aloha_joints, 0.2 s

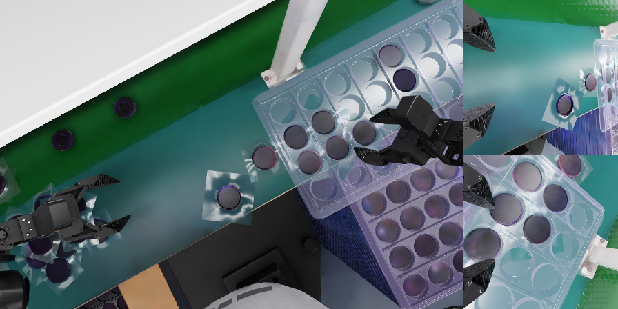R joints 96 -59 -51 -127 -46 21 13, 184 -430 66, 36 22 -91, 51 -86 0, 73. L joints -6 50 -26 -113 -3 18 -72, 321 137 88, -11 -63 -77, -99 17 0, 74. Camera 247 -111 794, 6 -3 -100, -48 -88 -1
[-0.108, 0.879, -0.459, -1.968, -0.054, 0.320, -1.252, 0.80, 1.683, -1.037, -0.883, -2.218, -0.799, 0.368, 0.229, 0.79]

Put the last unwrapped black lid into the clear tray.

[-0.108, 0.879, -0.459, -1.968, -0.054, 0.320, -1.252, 0.81, 1.703, -1.139, -0.937, -2.336, -0.740, 0.454, 0.238, 0.79]
